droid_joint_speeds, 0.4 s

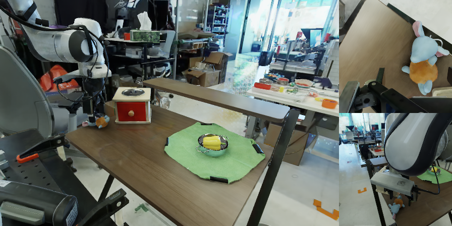R joints 35 48 -2 -103 2 150 78, 525 335 45, -3 -2 -100, 73 68 -4, 89. Camera 244 -343 379, 65 64 -41, 72 -70 3

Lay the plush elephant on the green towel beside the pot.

[0.00, 0.05, 0.00, 0.04, 0.00, 0.00, -0.01, 0.01]
